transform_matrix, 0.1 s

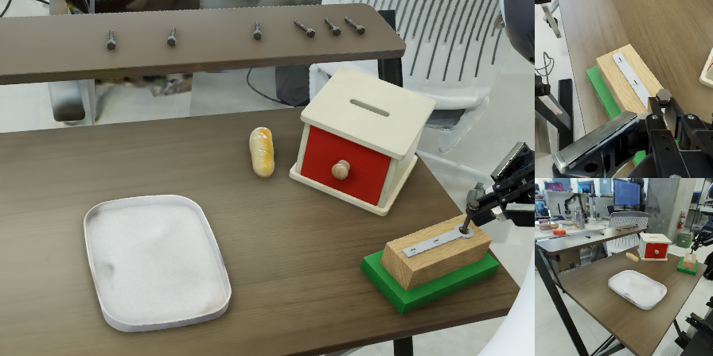R 546 -253 93, 9 73 -67, 99 -13 0, 13. Camera -97 213 690, 74 -22 -63, -17 -98 15
matrix: 0.088 0.992 0.092 0.546 0.667 -0.127 0.734 -0.253 0.740 -0.003 -0.673 0.093; gripper: 0.013

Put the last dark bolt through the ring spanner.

matrix: 0.088 0.991 0.097 0.549 0.675 -0.131 0.726 -0.254 0.732 0.002 -0.681 0.090; gripper: 0.000
